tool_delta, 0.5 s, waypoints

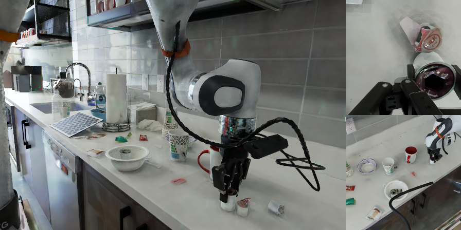R 160 325 561, -2 100 0, -75 -1 -66, 45. Camera 366, 1 20 98, 100 -3 0

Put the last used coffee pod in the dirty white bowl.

R320534424502501499460
